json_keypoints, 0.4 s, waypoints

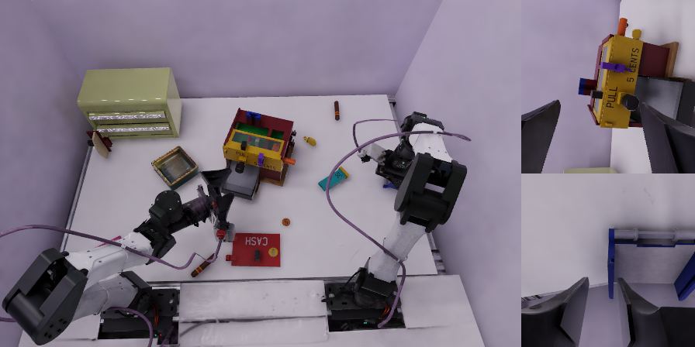R 331 -464 69, 0 7 -100, 94 -34 -2, 32. L 265 52 190, 46 -88 -9, -30 -5 -95, 86. Camera -156 -6 958, 51 -3 -86, -4 -100 1
{"right": {"points": [330.5, -472.8, 189.0, 306.5, -455.4, 69.9, 355.0, -472.8, 68.8]}, "left": {"points": [209.5, 158.2, 200.7, 249.0, 49.4, 139.1, 280.4, 55.2, 240.1]}}

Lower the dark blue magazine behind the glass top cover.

{"right": {"points": [333.4, -472.7, 167.1, 313.6, -456.9, 47.2, 361.1, -473.9, 47.7]}, "left": {"points": [209.5, 158.2, 200.7, 248.8, 49.5, 138.6, 280.5, 55.1, 240.1]}}
